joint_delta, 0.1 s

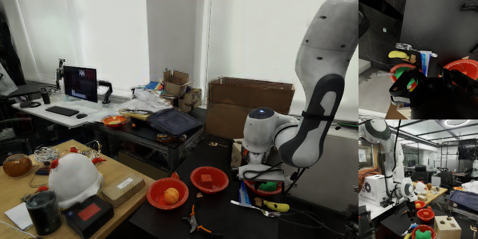R joints 6 44 -8 -126 -41 172 91, 512 -5 94, 7 -17 -98, 78 62 -6, 59. Camera 273 594 611, 68 -63 -37, -67 -74 1

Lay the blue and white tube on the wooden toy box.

R507506492507502507509501
